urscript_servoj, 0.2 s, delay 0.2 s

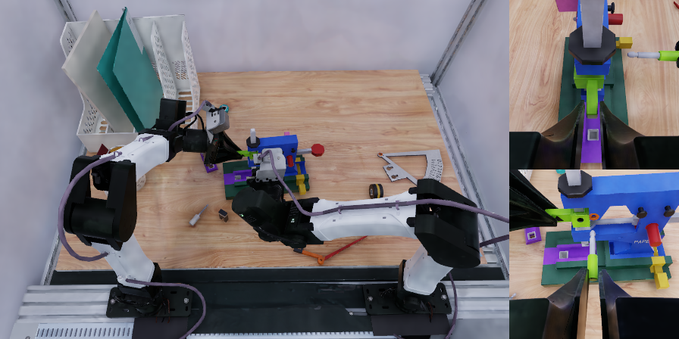R joints 73 96 59 0 65 35, 252 33 162, 96 7 -26, 7 -100 -2, 9. L joints -10 95 58 -8 68 43, 339 94 146, 9 -96 -27, -99 -10 1, 10. Camera -200 51 920, 53 0 -85, -1 -100 -1
servoj([1.2800, 1.6727, 1.0321, 0.0087, 1.1300, 0.6045]) # right
rq_move(227) # right
servoj([-0.1775, 1.6590, 1.0094, -0.1388, 1.1847, 0.7530]) # left
rq_move(225) # left

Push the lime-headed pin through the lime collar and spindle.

servoj([1.2681, 1.7226, 1.0374, 0.1147, 1.0854, 0.5283]) # right
rq_move(255) # right
rq_move(255) # left
